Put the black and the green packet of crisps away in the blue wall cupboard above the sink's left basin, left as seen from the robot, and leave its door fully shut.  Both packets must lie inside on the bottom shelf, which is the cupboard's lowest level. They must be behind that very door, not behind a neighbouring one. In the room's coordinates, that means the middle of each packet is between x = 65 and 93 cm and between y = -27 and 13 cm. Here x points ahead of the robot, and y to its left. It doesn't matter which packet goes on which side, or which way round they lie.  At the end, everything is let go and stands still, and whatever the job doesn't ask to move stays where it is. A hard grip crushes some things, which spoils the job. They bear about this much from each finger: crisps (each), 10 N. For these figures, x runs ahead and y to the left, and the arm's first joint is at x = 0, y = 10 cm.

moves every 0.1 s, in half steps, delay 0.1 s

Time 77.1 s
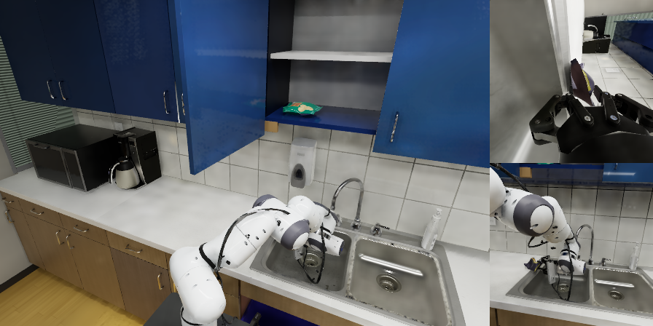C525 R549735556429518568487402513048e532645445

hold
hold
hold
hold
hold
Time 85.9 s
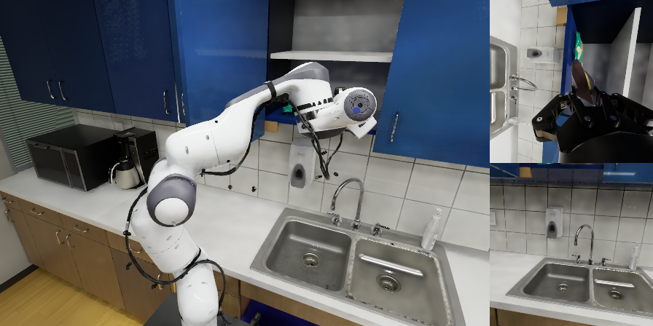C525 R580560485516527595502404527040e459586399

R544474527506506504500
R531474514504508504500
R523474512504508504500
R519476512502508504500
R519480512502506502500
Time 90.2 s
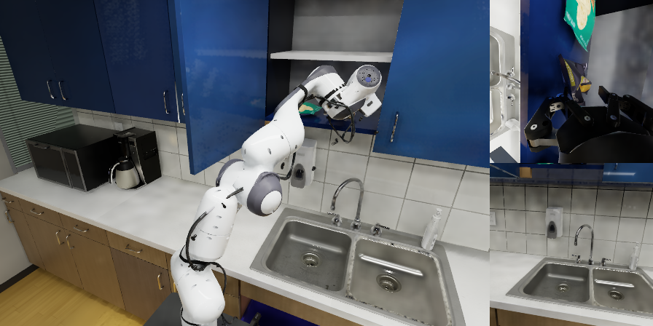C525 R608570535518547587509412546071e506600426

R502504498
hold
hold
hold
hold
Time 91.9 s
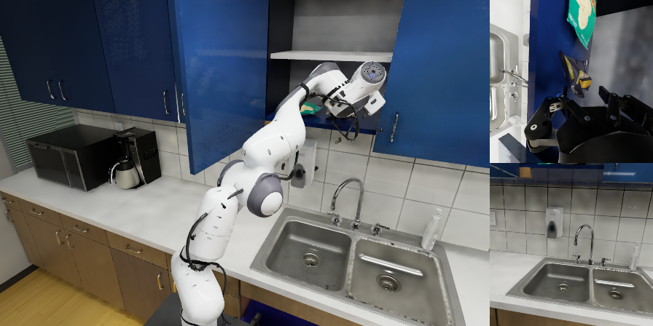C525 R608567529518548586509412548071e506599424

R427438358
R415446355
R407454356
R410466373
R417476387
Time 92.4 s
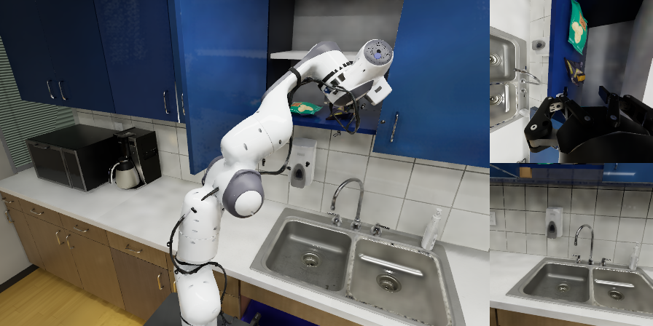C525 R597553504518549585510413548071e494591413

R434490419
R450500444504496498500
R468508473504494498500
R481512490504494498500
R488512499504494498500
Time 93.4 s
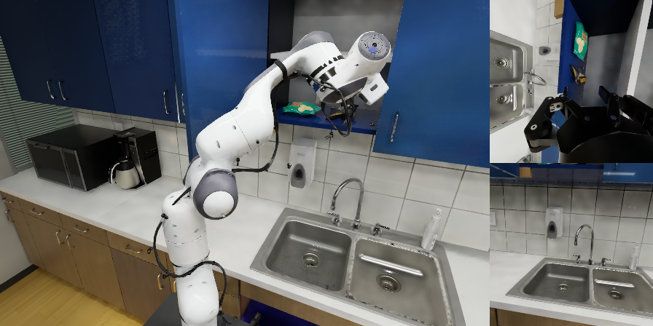C525 R587550490517548586510413547071e481587406

hold
hold
R502498504
R504496504
R506496504
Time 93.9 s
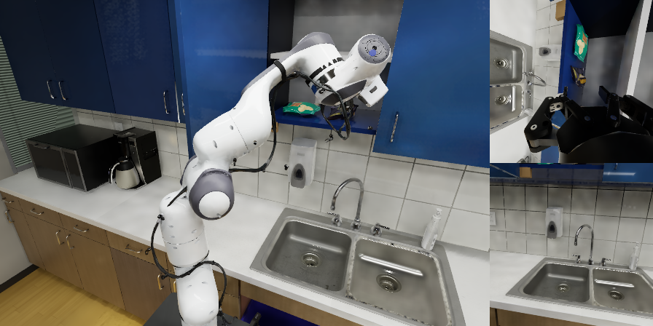C525 R586551489516548586509412547071e479587406

R506496504
R506498504
R504498502
R504500500
hold
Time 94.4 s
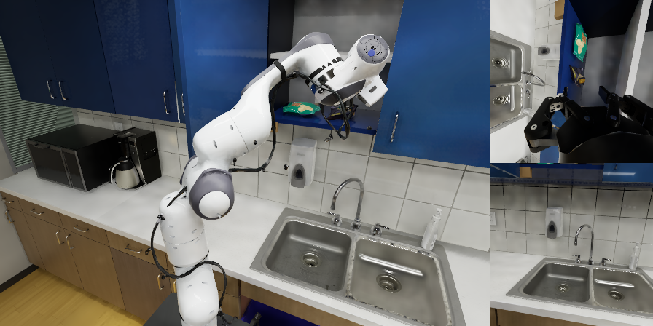C525 R586550490517547587509412546071e479587406

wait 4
R490498497498502502500
R479498492496504502500
R444494474492508505486
R411490455487512509486
R367490429483520513474
R333492407481524517484
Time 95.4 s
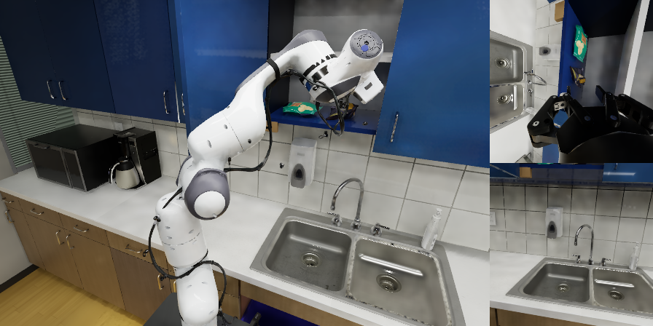C525 R582548487519549585511413548058e474586404

R314500389482530519472
R307506379484534521480
R309516375488536521474
R315522375492538519484
R319524378499538516472
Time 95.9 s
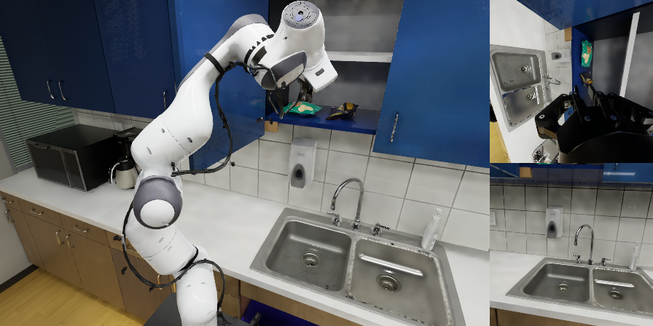C525 R551543470529557577526418551024e448588398

R321526380503538514481
R318526384505536510489
R314524387505534508500
R312522393508534505500
R311520399508534501500
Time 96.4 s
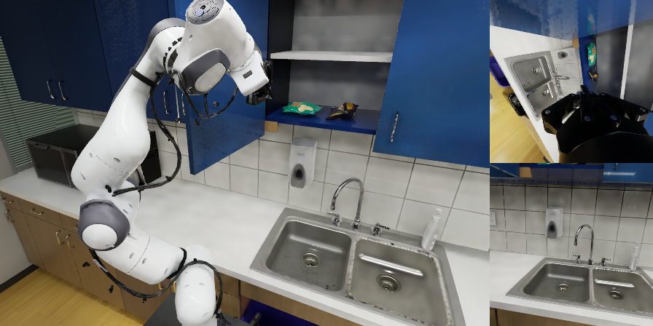C525 R518542452543557570539418543000e421601395

R310520409508534497500e386610491
R308520415508532495500e400608496
R307520427509534493500
R306520435509534491500
R311522459507540487500
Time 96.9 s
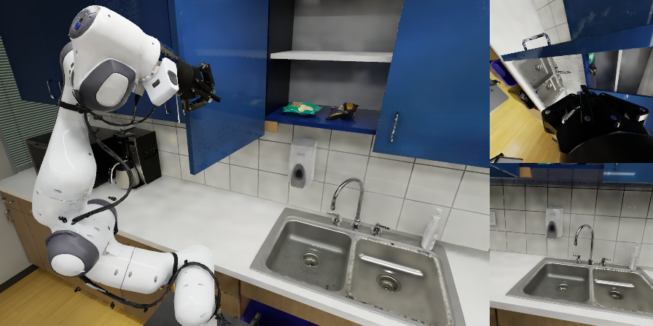C525 R482542440559550563539414532000e401619396

R313522481507546485500
R352530541505552482500
R391540590503556482500e464586604
R460546625503554486500e479574617
R513546641503552490500
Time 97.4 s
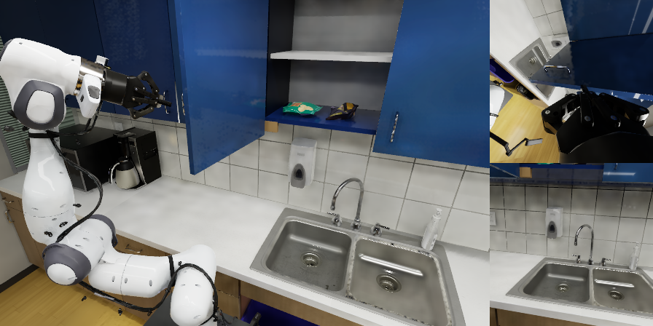C525 R450547448579539548534408521000e391637407

R562530605507542492500
R587520567508532495500
R584508507510514497500
R567500465510500499500e490514477
R555496440510490501500e482508444
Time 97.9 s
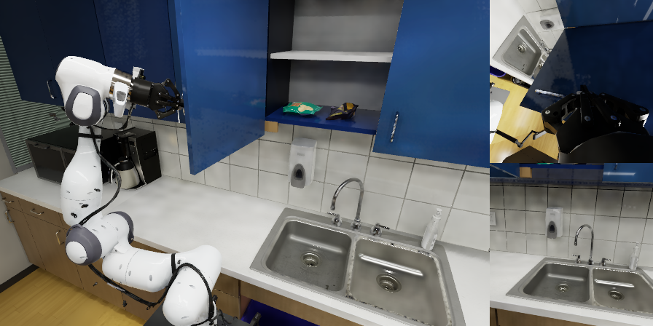C525 R463554469590535525533407513000e392645426

R549498432506484500500
R556500428504484500500
R564498429502484500500
R586498422502488498500
R602496422500488498500
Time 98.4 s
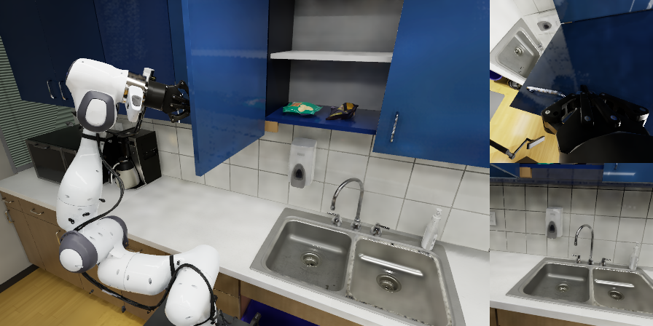C525 R474554462588535532533406513000e390645420

R622494421500484500500e501464438
R638494425500480500500e506448428
R650494433502476502500
R657494440502474502500
R660494452500474502500
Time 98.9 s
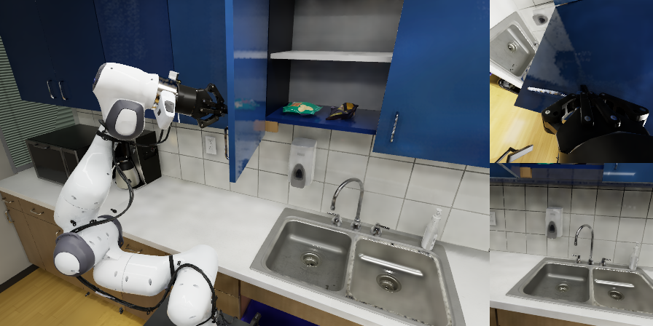C525 R498554451585534539531406515000e391640414

R661492464500474502500
R660490480502474502500
R661488492502474500500
R660488504502472500500e577384438
R661486515502472500500e591382437
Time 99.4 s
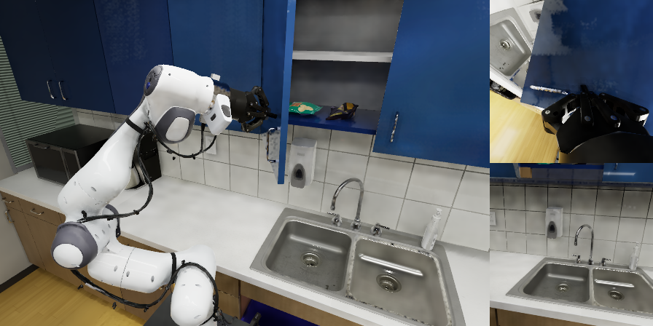C525 R528555447580535549529406520000e398624405

R658486526502472500500
R658484536502472500500
R655478548502472500500
R654476556502472500500
R653474568502474500500
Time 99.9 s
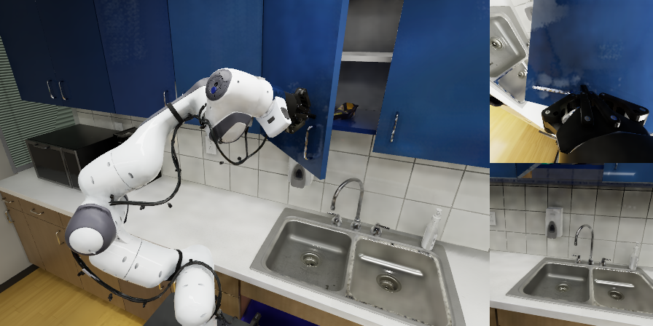C525 R556556452572535559526406523000e414605398

R653474576502474500500
R648474586502474500500
R645472594504474500500
R637472599504474498500
R628472602502476498500
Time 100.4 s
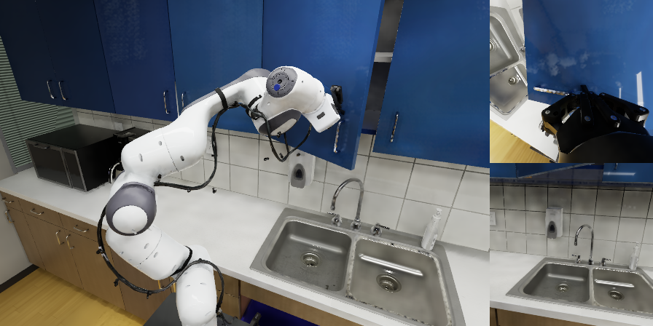C525 R581557467563536569525407527000e438591398

R613472599502478498500
R597470594502480496500
R580470584502482496500
R566470577502484496500
R553472570502486496500
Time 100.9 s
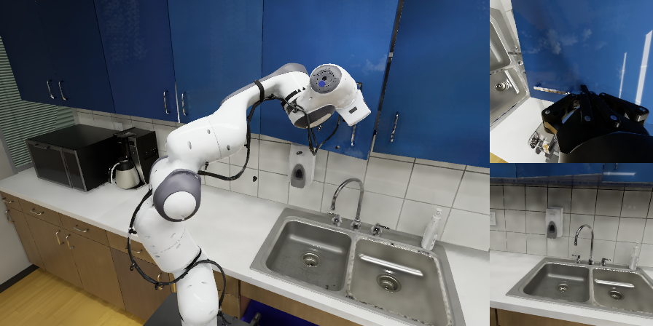C525 R599557483555537575522407529000e460586402

R545474566502486496500
R538476559502488498500
R534478557502488498500
R528480552502488498500
R526482552502488498500
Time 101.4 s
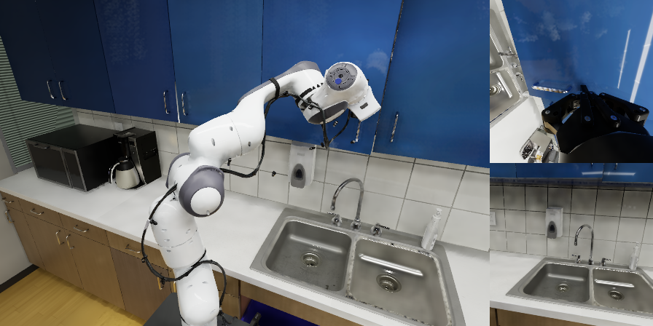C525 R607556492552535578520407529000e472586406

R522484550500488498500
R520484548500490498500
R517486543500490498500
R513488539500490500500
R510488531498492500500
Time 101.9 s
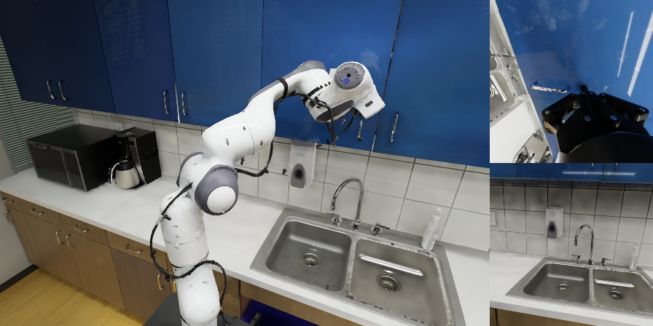C525 R611555499550534580519406529000e479587409

R506488525498492500500
R504490524498494500500
R504492524498494500500
R502494524498494500500
R502494524498494500500
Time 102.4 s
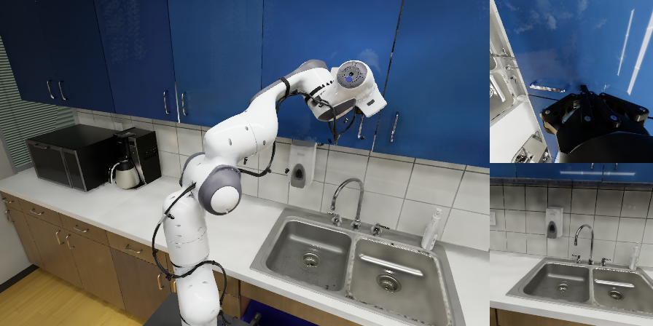C525 R611554500549534580518406529000e480587409

R502494524498494500500
R502494524498494500500
R502494524498494500500
R502494524498494500500
R497496516498494500500
R491500509498494500500
R477510486498494500500
R461518463498494500500
R435532427498494500522
R414542393498496500522
R403546382498496502540
R397550386498496502539
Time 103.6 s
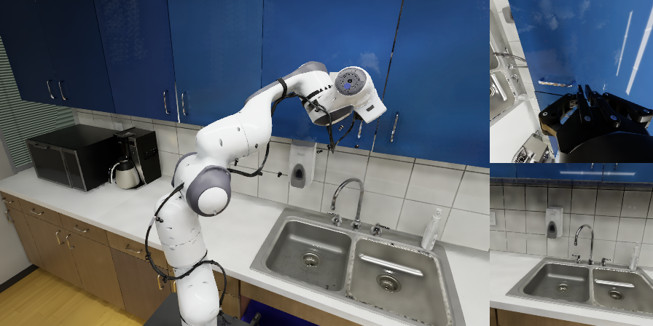C525 R608557492549533580517406529017e473586406

R410544413498494502540
R427538438498494502531
R447530464498494502522
R463522481498494502513
R475514490498494502500
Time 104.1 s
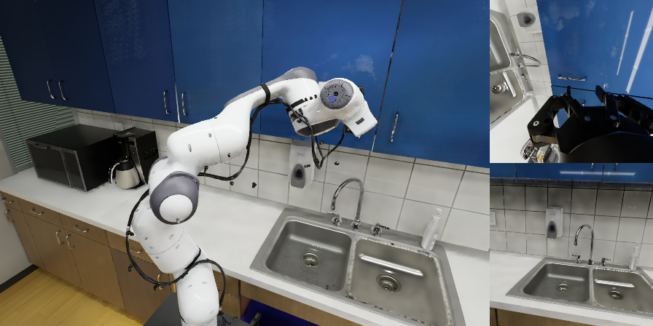C525 R597562479550534580517406529060e458586400

R483508493500494502500
R484504495500494502500
R484502495500494502500
R486500495500494502500
R488500495
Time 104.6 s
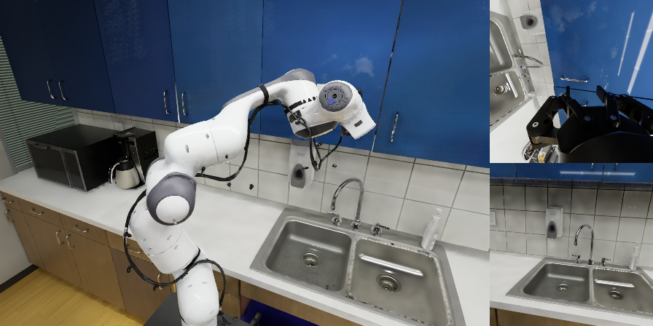C525 R596563478548535580518406530062e457586400

R492500497
hold
hold
hold
hold
